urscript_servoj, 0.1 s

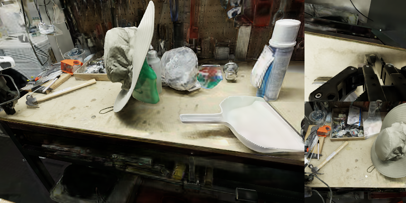R joints 5 -3 13 -154 1 152 6, 392 129 15, -2 1 -100, -18 98 2, 14. Camera -21 -613 430, 77 28 -57, 28 -95 -9
servoj([0.0843, -0.0483, 0.2252, -2.6823, 0.0179, 2.6519, 0.0984])
rq_move(215)

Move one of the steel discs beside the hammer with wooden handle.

servoj([0.0849, -0.0324, 0.2317, -2.6589, -0.0193, 2.6546, 0.1404])
rq_move(255)
